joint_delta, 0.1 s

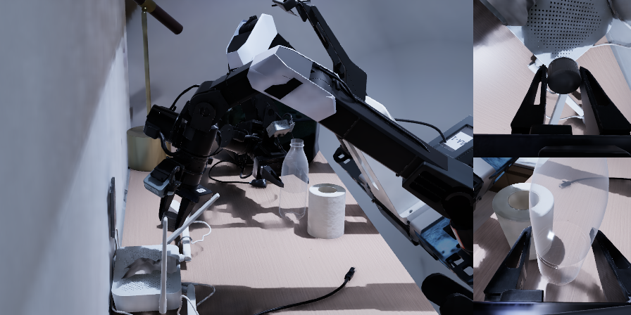R joints 34 109 -37 -35 57 -66, 202 -12 104, -27 94 -21, 96 28 2, 57. L joints -27 115 -112 39 16 -65, 483 161 110, 32 -7 -94, 69 -66 28, 30. Camera 596 1406 632, -18 -93 -31, -98 19 0

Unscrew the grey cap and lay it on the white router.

R445469532681557328460 L526544504447476545470
